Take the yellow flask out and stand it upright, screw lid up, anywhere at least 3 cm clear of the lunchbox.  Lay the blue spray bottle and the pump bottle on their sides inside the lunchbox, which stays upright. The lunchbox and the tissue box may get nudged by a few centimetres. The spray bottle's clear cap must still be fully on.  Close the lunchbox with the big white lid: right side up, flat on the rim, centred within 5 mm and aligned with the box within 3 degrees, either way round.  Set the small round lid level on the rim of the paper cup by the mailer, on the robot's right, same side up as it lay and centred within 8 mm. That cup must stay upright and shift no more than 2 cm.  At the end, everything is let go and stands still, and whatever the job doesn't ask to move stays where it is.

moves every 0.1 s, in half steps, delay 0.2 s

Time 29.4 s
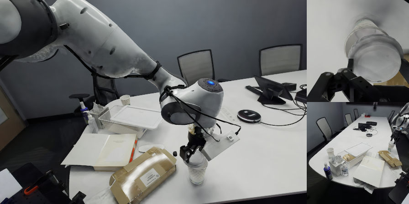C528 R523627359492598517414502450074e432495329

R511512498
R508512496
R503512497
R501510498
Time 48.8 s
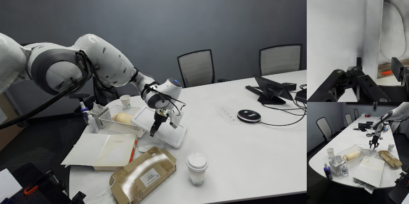C528 R479641420462591514459497409050e431515343

R504500506
hold
hold
hold
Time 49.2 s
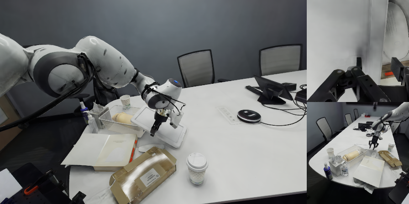C528 R480642422462591515459498409050e431517343

R497498497
R497496497
R496496499
R496496499
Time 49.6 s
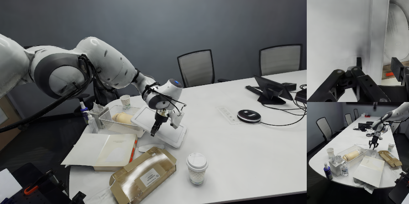C528 R480642422462591516458499409050e432517343

R497496497
R497498497
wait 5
R499498497501500503460
R499498497501500503460
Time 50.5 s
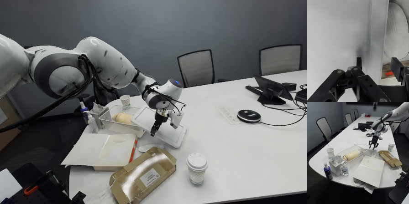C528 R480642422461591516459498409050e432517343

R499498497499500502460
R496500499500498500463
R496502499500498500473
R497502501500498500475
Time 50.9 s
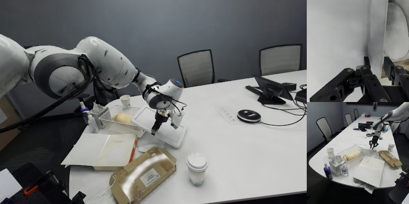C528 R480641422461590516458498409027e432517343

R497502501500498500475
R497502501500498500475
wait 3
R506486496
R513468494
R534442486497500495490
R558418479496504488490
R594420466487508470490
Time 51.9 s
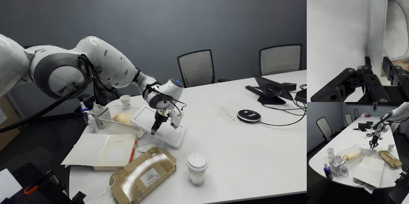C528 R480641422460590516459498409025e432516343

R618432456477514454490
R625468454470518444490
R622500459469520437490
R596546473474518447490
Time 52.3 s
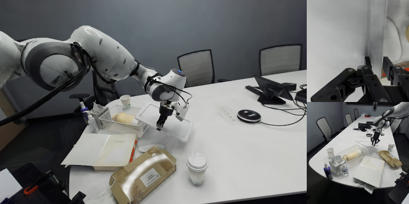C528 R492632418471595512457498410025e431512342

R573580483481514458490
R553602493489510471490
R546614496494508481490
R541600503499506485490
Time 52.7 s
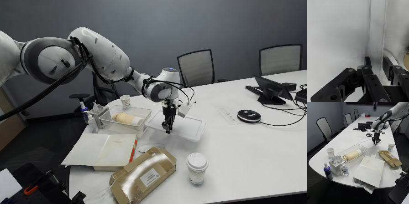C528 R502637413493600501451497413025e427513347

R540584507500506487490
R539558511502504488490
R539542511502504488490
R539526511502504488490
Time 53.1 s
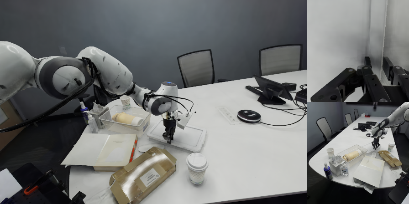C528 R502653412495600498450496414025e428524349

R537518510504506489490
R535512508503506491490
R532512506501506490490
R530510506501504492490
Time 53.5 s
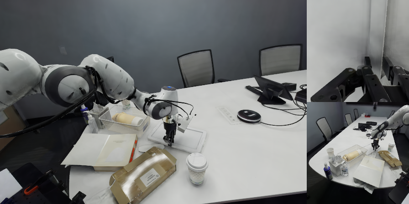C528 R503658412496600498450497413025e428529349

R528508505501504492490
R527506503501504492490
R525506502501504492490
R525504500501504492490
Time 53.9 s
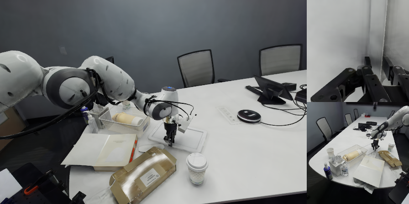C528 R504659413497600499450497413025e428530349

R525504500501504492490
R525504502501504492490
R520504503502504494490
R514504503
R506504500
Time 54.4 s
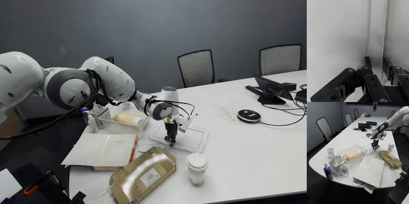C528 R506659413499600499449498414025e429531349

R503504499
R498504499
R498504499
R498504499
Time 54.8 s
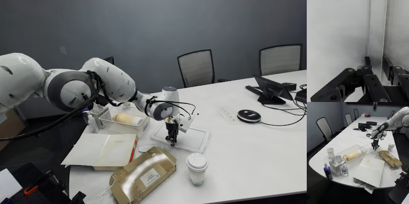C528 R507659413500600500448500415025e429532348

R498504499500500500517
R498504499500500500517
R498504499500500500517
R496502499500500500510
R496500501
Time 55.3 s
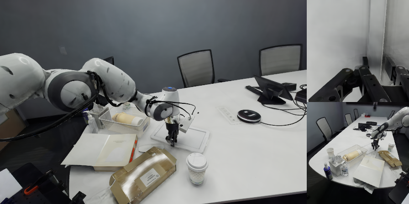C528 R508659413500600500448500415036e429532348

R494500500
R494500498
R494500500
R494500500
R494500498
R494500498
R494500498
R494500498
R494500498
R494500498
R494500498
R494476500
R494452500
R478416509
R465382522503500499500
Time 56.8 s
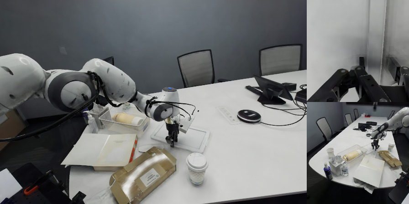C528 R508659413501600500448500415042e429531349

R437352544508500496500
R409336556510500495500
R382336562510500495508
R367342563512500496508
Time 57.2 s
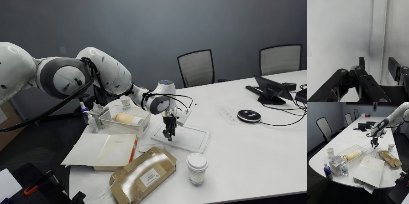C528 R504648418503600502448504415042e426521350

R356364565512500496510
R349382565513500494500
R346410568513500494510
R344432574513500494505
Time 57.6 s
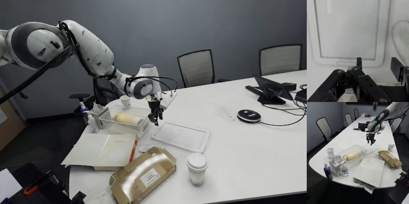C528 R487629433506599509449511415052e416502352

R345452579513500494510
R348466582511500491506
R352472587511500491512
R355474591514500490507
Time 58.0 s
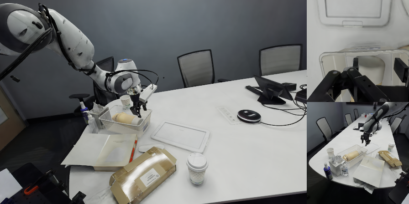C528 R463622447509598516449519416062e404493355

R361474592514502490511
R367474593514502490505
R371478596512502489510
R373484601513502487506
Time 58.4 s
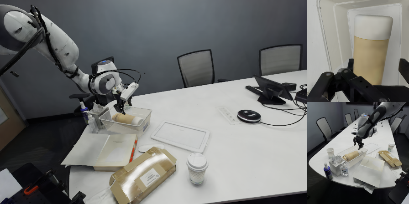C528 R438621461512597523450526417075e393492360

R393508599512502489509
R412528599512502489500
R451550583510500491500
R484562566507500492500
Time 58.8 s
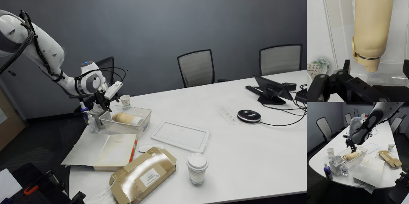C528 R415621473516595528451532419085e381495365

R508556551506500494500
R521544543506502494500
R523520537504502495500
R519502532
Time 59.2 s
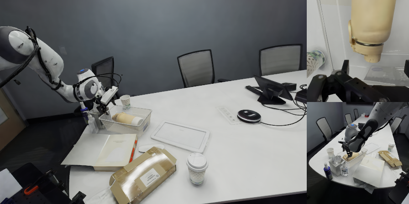C528 R408631479517594530452535419087e376504369

R516488529
R513484523
R512484521
R513486517
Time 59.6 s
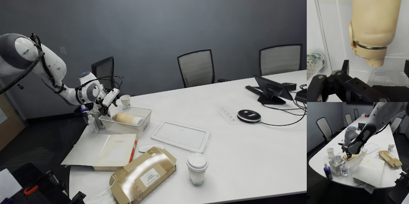C528 R409634481518593531452536420087e376508371

R510490514
R508496507
R503500503
hold
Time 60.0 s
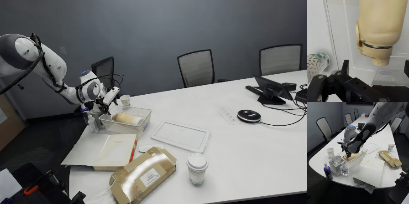C528 R410632483519593532452537420087e376508371

hold
hold
hold
hold
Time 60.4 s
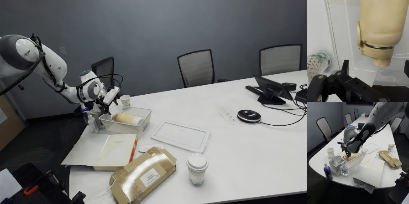C528 R411632484520593531452537420087e376509371

hold
R502518501503502499500
R503536503505504497500
R506560508508506494500
R508576515513508494500
R507584523513506492500
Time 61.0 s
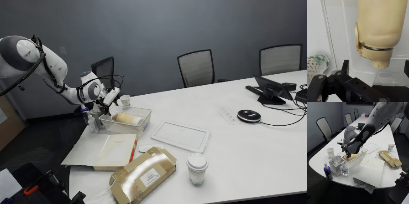C528 R411635483520593531451537421087e376511371

R507584530513504494500
R508570532510502495500
R511556535510500495500
R512538534508500496500
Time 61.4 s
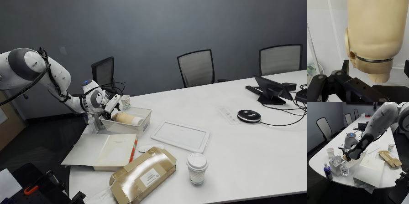C528 R412647484523592532449540424087e375521374

R511528531507500498500
R511522525507500498500
R510518520
R508512515
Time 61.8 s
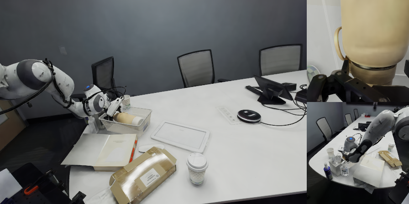C528 R413653487525591534449542425087e375529374

R505506510
R506502508
R506500506
R506500506
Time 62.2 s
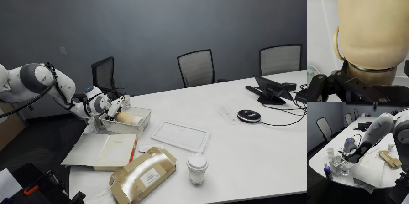C528 R413655488525590535450543425087e376533374

R507500504
R505500504
R506500502
R504500501
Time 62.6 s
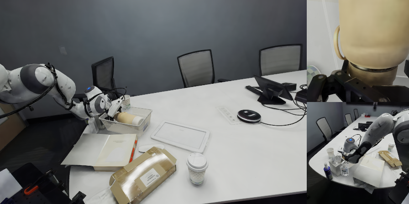C528 R414655488525590536450543425087e376533374

hold
hold
hold
R500500500499500502460
R500500500499500502460
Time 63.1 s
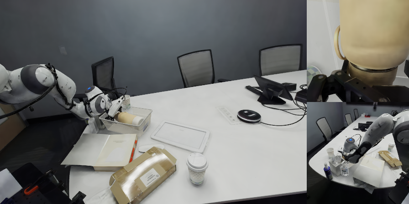C528 R414655489525590536450544425087e376533374

R499502497499500502460
R495510490497500501460
R492514487496500501460
R492514487496500501460
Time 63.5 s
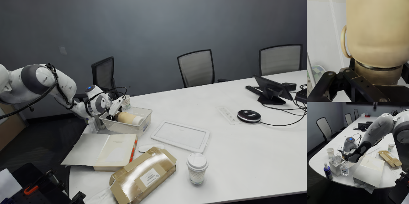C528 R415653490525589537449545426069e377534374

R492514487496500501460
R492514487
R492514487
R492514487
R491494482497504503490
R490474480496506505490
R488438473497514508490
R486402466500518513490
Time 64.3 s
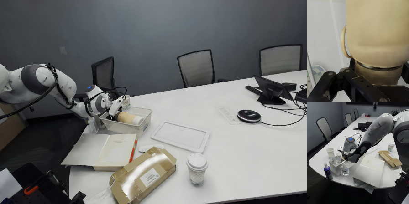C528 R415653490525589537449545427069e377533374

R484368459501522517490
R481344456503522522490
R483332450504520531490
R487330445508518539490
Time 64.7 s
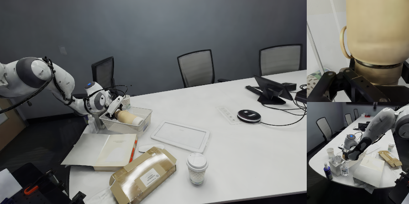C528 R416646489524590537440544433069e377525374

R499342441512516544490
R510352440520512547490
R518366441528510548490
R522378442535508546490
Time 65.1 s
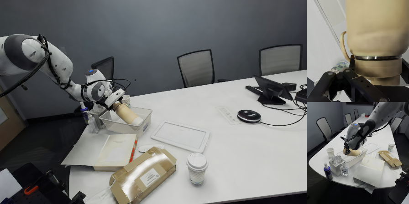C528 R419627485513591540424535445069e385507368

R528378442540510545490
R534374444544512544490
R539356446545516541490
R545338448545520536490
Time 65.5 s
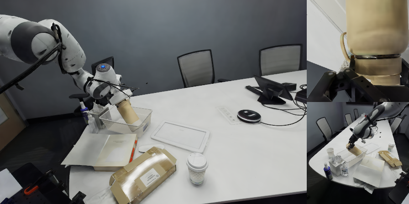C528 R427614479494583555411521459069e408497354

R544326456541524529490
R539322460537528523490
R533324465528530516490
R529326465521530511490
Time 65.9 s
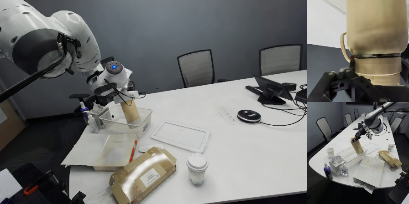C528 R440595470487568573403507477069e430495333

R548354451515528507490
R571380433509528503490
R599422413505524497490
R615456402502520494490
